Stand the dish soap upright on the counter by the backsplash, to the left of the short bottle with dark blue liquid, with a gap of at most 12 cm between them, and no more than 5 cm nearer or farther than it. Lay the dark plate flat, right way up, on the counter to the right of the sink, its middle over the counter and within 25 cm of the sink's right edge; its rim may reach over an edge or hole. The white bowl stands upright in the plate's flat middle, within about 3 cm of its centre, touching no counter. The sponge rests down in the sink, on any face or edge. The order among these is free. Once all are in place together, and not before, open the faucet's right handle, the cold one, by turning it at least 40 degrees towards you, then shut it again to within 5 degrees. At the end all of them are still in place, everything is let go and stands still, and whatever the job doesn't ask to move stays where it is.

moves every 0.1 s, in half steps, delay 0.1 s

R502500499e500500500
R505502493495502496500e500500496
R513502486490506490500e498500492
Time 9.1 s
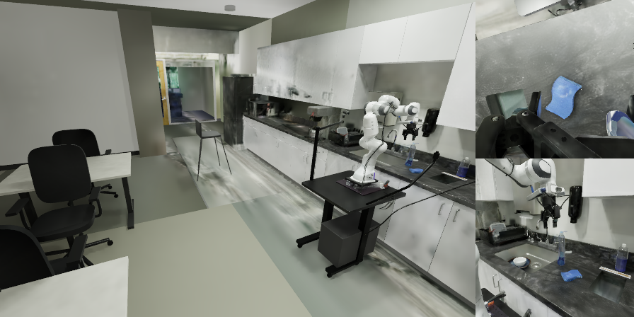C521 R903655776492597477489522597089e796573752

R521504476483510482500e499500487
R530504471479514475500e498502480
R536506470477516467500e497502474
R543504471475518461500e496502470
R548502475476516454500e496504465
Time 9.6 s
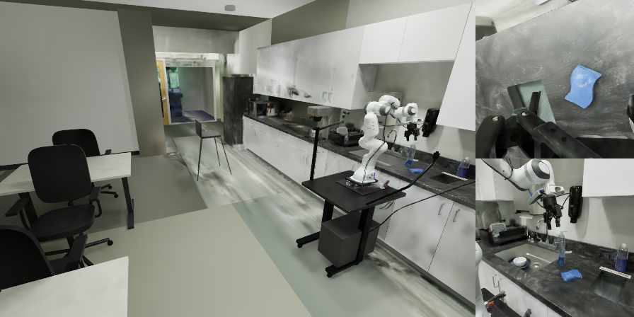C521 R908655771502594465498535594089e797573750

R552498482479514447500e495504459
R553496492482512441500e495506455
R554496506487508438500e494506450
R551496521494504437500e498508448
R547496538500500436500e501508446
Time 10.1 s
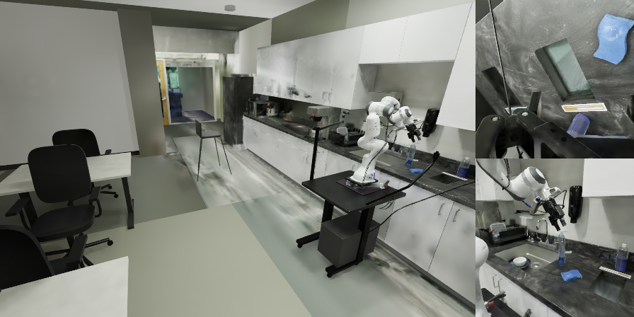C521 R920655769528582451519546587089e799573745

R543498554508494438500e505510444
R535502570515488438500e508510445
R526508582521484444500e511510443
R513512591526480448500e515512445
R501516598530478455500e518512448
